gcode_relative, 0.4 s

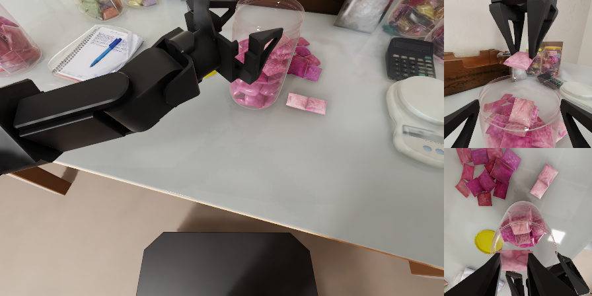R 585 -85 235, 6 -1 -100, -98 -18 -5, 28. L 543 -24 183, 65 -76 10, -76 -65 0, 97. Base. Camera 216 24 357, 49 0 -87, 0 -100 1

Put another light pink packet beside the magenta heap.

T1 G91 G1 X12.2 Y-47.7 Z-5.4 A8.5 B1.7 C-12.0 S23.2
T2 G91 G1 X0.0 Y0.0 Z0.0 A0.0 B0.0 C0.0 S95.1
